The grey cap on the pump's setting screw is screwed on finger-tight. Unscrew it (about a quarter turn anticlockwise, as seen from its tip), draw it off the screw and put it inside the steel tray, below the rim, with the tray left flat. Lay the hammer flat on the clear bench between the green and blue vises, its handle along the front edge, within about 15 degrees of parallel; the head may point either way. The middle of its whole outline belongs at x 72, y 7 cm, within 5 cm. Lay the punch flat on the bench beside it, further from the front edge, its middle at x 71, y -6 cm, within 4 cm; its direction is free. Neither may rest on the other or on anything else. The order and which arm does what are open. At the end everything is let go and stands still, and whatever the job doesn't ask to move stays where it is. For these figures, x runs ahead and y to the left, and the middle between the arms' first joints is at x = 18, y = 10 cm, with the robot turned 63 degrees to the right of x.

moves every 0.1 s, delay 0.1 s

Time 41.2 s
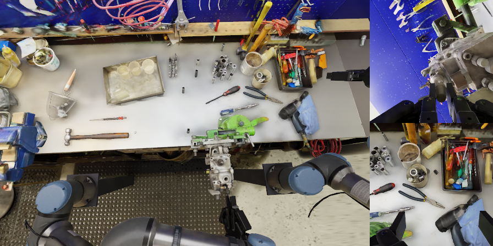C575 R641642335495586550600501508088 L544667229493499600454589497015

L500495490499500500490
L500493490498500500490
L500492494
L499493498
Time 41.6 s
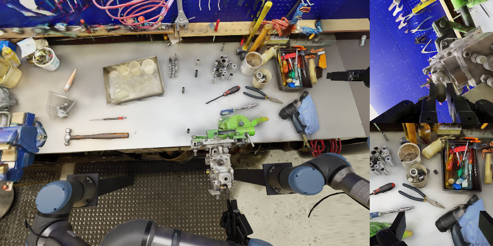C575 R641642335495586550600501508088 L544664226493501600454589496015

L500497499
L500502500
L500502500
L500502499
L500502499
L500502499
L500502500
hold
L498499500499499500490
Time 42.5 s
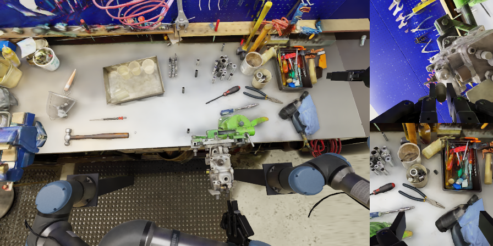C575 R641642335495586550600501508088 L544664226493501600454588496015

L492489501498498499490
L481476503498497496490
L469461505497496493490
L458454507496494491490
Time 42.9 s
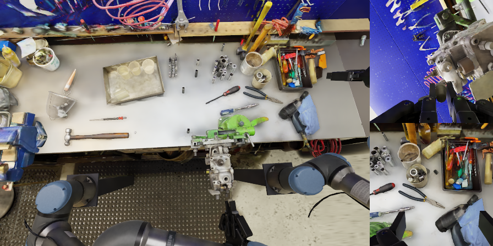C575 R641642335495586550600501508088 L539657227490504599457590492015

L448448508494493490490
L437447509492493489490
L428448510491493487490
L419452511489493486490
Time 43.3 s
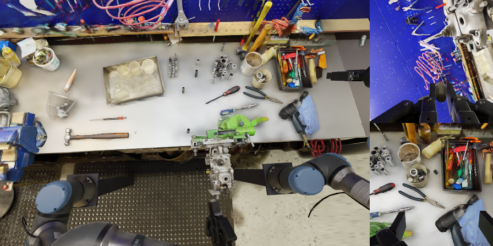C575 R641642335495586550600501508088 L521642229483513598469593482015

L413458511489493486490
L409467510487494486490
L408478508486494485490
L408488507485496484490
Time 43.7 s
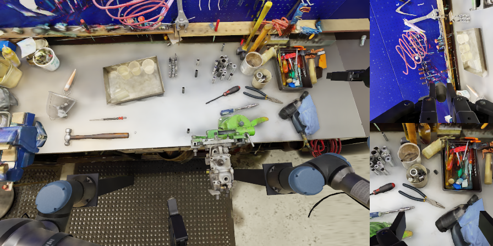C575 R641642335495586550600501508088 L485627232479533592490593464015

L411497506486497485490
L417506505486499486490
L425513503486499486490
L434518501487500487490
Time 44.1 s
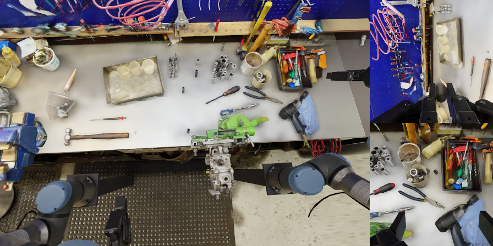C575 R641642335495586550600501508088 L455628234484553584508585448015

L443520500489501488490
L454521499490502490490
L464519499492502491490
L475516499494501493490
